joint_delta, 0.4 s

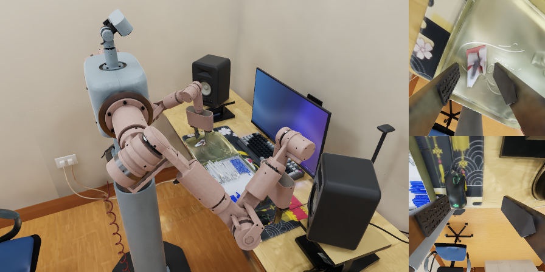R joints -53 65 89 -103 30 139 9, 418 -419 134, -2 -1 -100, 1 -100 1, 82. L joints -111 -99 139 -104 -2 124 -85, 411 225 43, 11 8 -99, 57 -82 0, 53. Camera -72 -994 953, 31 76 -56, 93 -38 0

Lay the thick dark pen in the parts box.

R503499500505499499498500 L488501503491486513487500
